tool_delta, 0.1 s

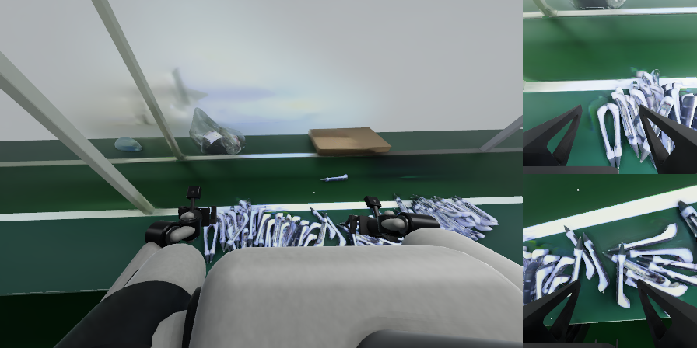R 391 580 265, -5 90 43, 99 11 -12, 88. L -238 536 314, -2 71 70, 100 1 2, 89. Base. Camera 701, 0 71 70, 100 1 0

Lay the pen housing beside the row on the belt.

L500500500 B507507500
